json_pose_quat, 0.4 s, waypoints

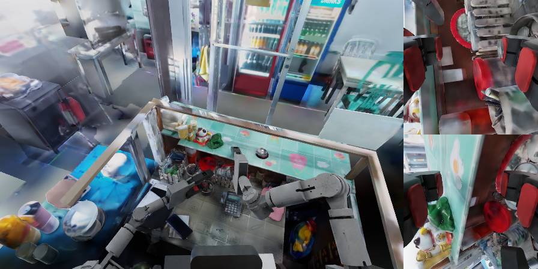R 681 -157 251, 83 -2 -55, -55 3 -83, 106. L 615 -3 138, 56 -81 -19, 0 23 -97, 106. Camera -79 59 1241, 70 -2 -71, -2 -100 1
{"right": {"position": [0.681, -0.157, 0.251], "rotation": [0.332, -0.608, 0.638, -0.336], "gripper": 0.106}, "left": {"position": [0.615, -0.003, 0.138], "rotation": [0.230, -0.183, 0.748, -0.595], "gripper": 0.106}}

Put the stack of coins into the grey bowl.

{"right": {"position": [0.682, -0.157, 0.253], "rotation": [0.329, -0.612, 0.638, -0.332]}, "left": {"position": [0.615, -0.012, 0.118], "rotation": [0.249, -0.112, 0.834, -0.480]}}
